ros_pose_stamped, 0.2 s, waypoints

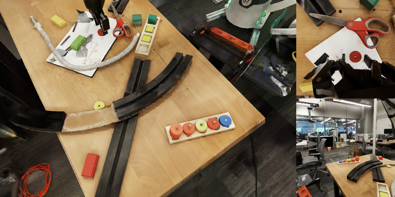R 487 -353 31, -2 -1 -100, 19 98 -2, 55. Camera 781 219 606, -31 -33 -89, -71 70 -1
pose: {position: {x: 0.4869, y: -0.3531, z: 0.0309}, orientation: {x: -0.095, y: -0.995, z: 0.008, w: 0.010}}
gripper: {position: 0.0550}

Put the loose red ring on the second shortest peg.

pose: {position: {x: 0.4913, y: -0.3496, z: 0.0230}, orientation: {x: -0.096, y: -0.995, z: 0.001, w: 0.003}}
